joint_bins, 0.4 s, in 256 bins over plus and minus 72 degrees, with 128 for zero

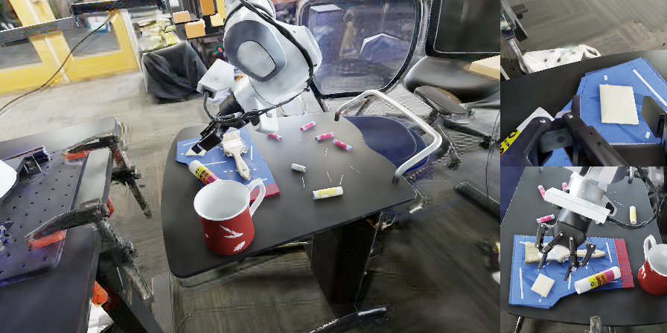R joints 5 51 3 -109 27 114 14, 380 162 49, -68 35 -64, 46 89 0, 62. Camera 355 -441 414, 18 77 -61, 95 -30 -9

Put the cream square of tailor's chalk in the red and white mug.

128 128 128 128 128 128 128 181
